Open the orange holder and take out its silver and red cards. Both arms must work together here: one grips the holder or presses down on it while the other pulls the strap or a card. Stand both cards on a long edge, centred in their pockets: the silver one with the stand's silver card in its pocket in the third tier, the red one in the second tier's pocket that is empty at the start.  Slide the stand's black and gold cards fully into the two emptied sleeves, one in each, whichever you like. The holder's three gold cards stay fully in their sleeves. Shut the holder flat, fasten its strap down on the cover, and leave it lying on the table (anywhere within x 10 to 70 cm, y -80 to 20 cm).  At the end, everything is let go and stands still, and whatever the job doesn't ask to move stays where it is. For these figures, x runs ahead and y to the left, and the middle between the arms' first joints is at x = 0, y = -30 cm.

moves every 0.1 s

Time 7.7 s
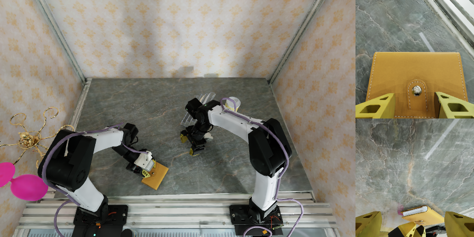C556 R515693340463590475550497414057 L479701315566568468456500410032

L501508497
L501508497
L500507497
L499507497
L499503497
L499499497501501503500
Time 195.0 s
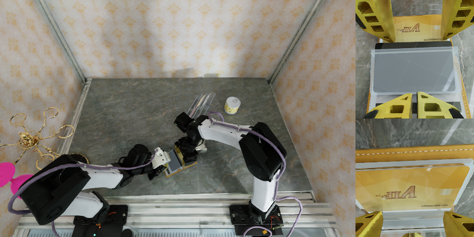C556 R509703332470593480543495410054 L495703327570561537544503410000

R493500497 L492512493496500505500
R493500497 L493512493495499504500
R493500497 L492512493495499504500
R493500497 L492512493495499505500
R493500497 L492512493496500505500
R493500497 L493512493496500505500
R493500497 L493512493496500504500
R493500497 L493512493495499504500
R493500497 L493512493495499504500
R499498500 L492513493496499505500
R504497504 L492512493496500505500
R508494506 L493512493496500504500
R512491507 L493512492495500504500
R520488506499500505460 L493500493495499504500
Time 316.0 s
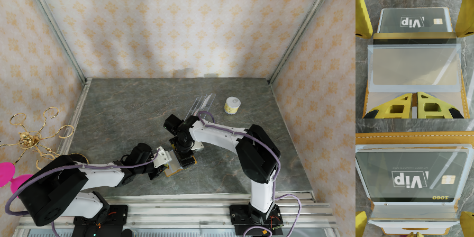C556 R507701332485599492544500410089 L495704327566566535546502411000

L492512493496499505500
L492512494496499505500
L492512494496499505500
L492512494496499505500
L492512494496499505500
L492512494496499505500
L492512494496499505500
L491512494496499505500
L492512494496499505500
L492512494496499505500
L492512494496499505500
L492512494496499505500
R504499500 L492512494496499505500
R507499502 L492512494496499505500
R509498503 L492512494496499505500
R510498503498501502500 L492512494496499505500
R511499502496501505500 L492512494496499505500
R512498503494501507500 L492512494496499505500
R512498501493500509500 L492512494496499505500
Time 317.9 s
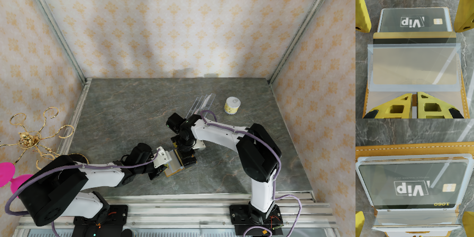C556 R509702334484598490542498409091 L495704327566566535546502411000

R508496500495499508463 L492512494496499505500
R504495498497498507463 L492512494496499505500
R500493501501498506480 L492512494496499505500
R498493507503499506500 L492512493496499505500
R498493508504499506500 L492512493496499505500
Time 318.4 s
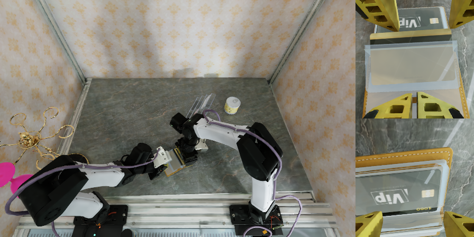C556 R512702331483597483542491410055 L495704327566566536546502411000

R498493508504499506500 L492512494496499505500
R498493508504500506500 L491512494496499505500
R498493507504500504500 L492512494496499505500
R497493506503500503500 L492512494496499505500
R496495505502500503500 L492512493496499505500
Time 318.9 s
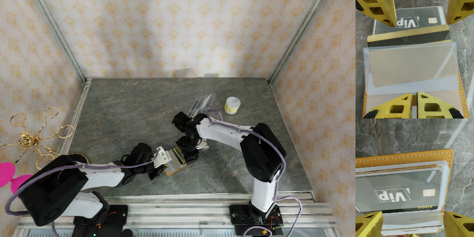C556 R512701332479597485543495410055 L495704328566566536546502411000

R497497503 L492512494496499505500
R498498502 L492512493496499505500
R498498502 L492512493496499505500
R498498501 L492512493496499505500
R498499501 L492512493496499505500
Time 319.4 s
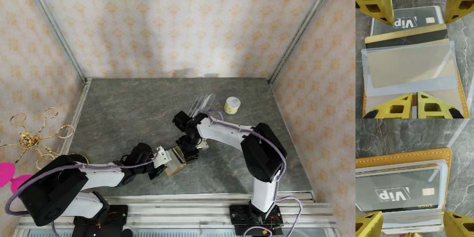C556 R512701333478597486543496410055 L495704328566566536546503411000

L492512493496499505500
L492512493496499505500
L492512493496499505500
L492512493496499505500
L492512493496499505500
L492512493496499505500
L492512493496499505500
L492512493496499505500
R502499500 L492512493496499505500
R505499500 L492512493496499505500
R507499501 L492512493496499505500
R510500502 L492512493496499505500
R510501499 L492512493496499505500
R510503496499499497500 L492512492496500505500
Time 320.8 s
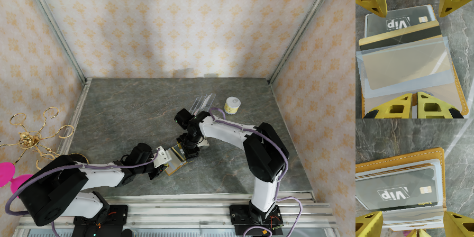C556 R512700336475596488542499409055 L495704328566566537546503411000

R509504493498498497500 L492512492496500505500
R509505493498498496500 L492512492495500504500
R509505493498499496500 L492512492495500504500
R509505493498499496500 L492512492495500504500
R509505493498499496500 L493512492496500505500
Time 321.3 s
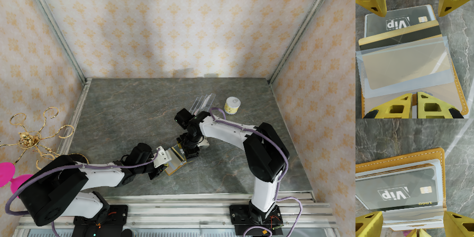C556 R512700336475596488542500409055 L495704328566566537546503411000

R508505493498499497500 L493512492496500505500
R507504494498499497500 L493512492496500505500
R507504495498500497500 L492512492495499504500
R506503495498500497500 L492512492495500504500
R506503495498500497500 L492512492495500505500
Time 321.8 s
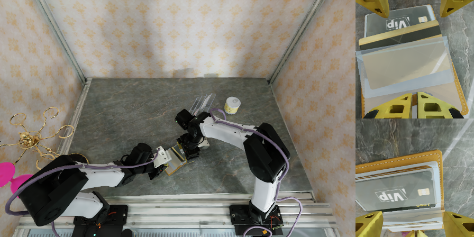C556 R512700335475596488543499410054 L495704328566566537546503411000

R505502496498500497500 L492512492496500505500
R504501496 L493512492496500505500
R504501497 L492512492495500505500
R502501498 L492512492495500504500
L492512492495500504500
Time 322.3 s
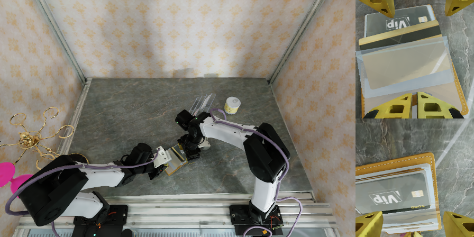C556 R513700334477596486543497410054 L495704328566566537546503411000

L493512492496500505500
L493512491496500505500
L493512492496500505500
L492512492495500504500
L492512492495500504500
R498500504500497501500 L492512492495500504500
R497500508499495502500 L493512491496500505500
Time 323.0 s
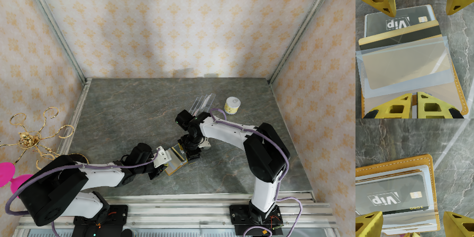C556 R514700334477596486544497410054 L495704328566566537546503411000

R495500510499493503500 L493512491496500505500
R494502512498492504500 L492512492496500505500
R497506506497493502500 L492512492495500504500
R495506503496493503500 L492512492495500504500
R492505501495492503500 L492512492495500505500
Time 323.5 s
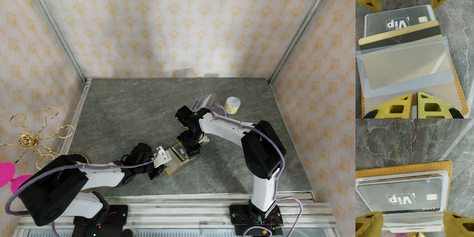C556 R513699339477596486551499414054 L495704328566566537546503411000

R491504501495494504500 L493512491496500505500
R490505501495493504500 L493512491496500505500
R490505499495493504500 L492512492496500505500
R490505500495494504500 L492512492495500504500
R492505499495496504500 L492512492495500504500
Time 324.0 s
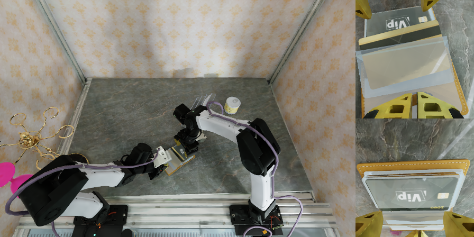C556 R511700340477596483558499418054 L495704328566566537546503411000

R495504497495498503500 L492512492495500504500
R496504497495499503500 L493512491496500505500
R496504498496499502500 L493512491496500505500
R496504498496499502500 L492512492496500505500
R496504498497500502500 L492512492495500504500
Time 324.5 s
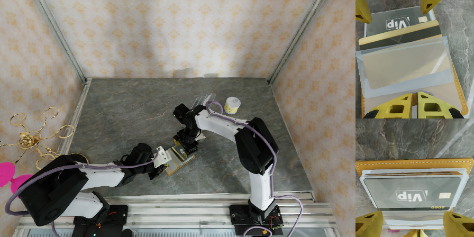C556 R510700340476595480559498419054 L495704328566566537546503411000

R498502498 L492512492495500504500
R498501499 L493512492495500504500
L493512492496500505500
L493512491496500505500
L492512492496500505500
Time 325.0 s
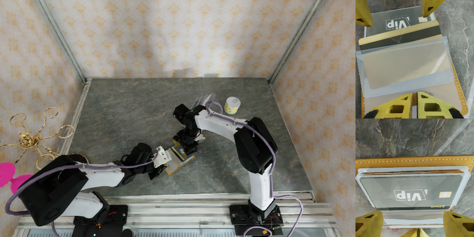C556 R509701339475594478559497419054 L495704328566566537546503411000

L492512492495499504500
L492512492495500504500
R496500497 L492512492495500504500
R493500494500499500500 L492512492496500505500
R492500493 L493512491496500505500
R492500494 L493512492496500505500
R492501493 L492512492495499504500
R491501494 L492512492495500504500
R491502495 L492512492495500504500
R490502494 L493512492496500505500
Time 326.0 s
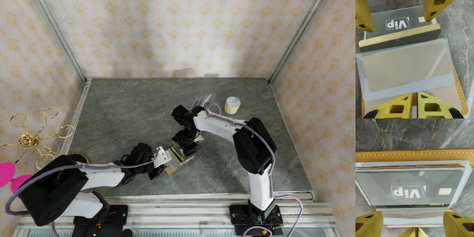C556 R508701338475594478560497420054 L495704328566566537546503411000

R489502494 L493512491496500505500
R489502495 L492512492496500505500
R489502495 L492512492495500504500
R490501496 L492512492495500504500
R491501497 L493512492495500504500
